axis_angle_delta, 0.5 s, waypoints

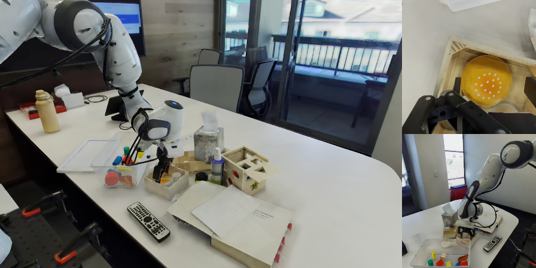R 590 78 39, -7 24 -97, 93 38 3, 78. Camera 41 -599 649, 69 58 -43, 64 -77 -1

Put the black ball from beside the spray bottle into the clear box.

position: 2.3 -2.8 6.8; rotation: -0.25 -0.28 -0.93 11.4; gripper: 7.7
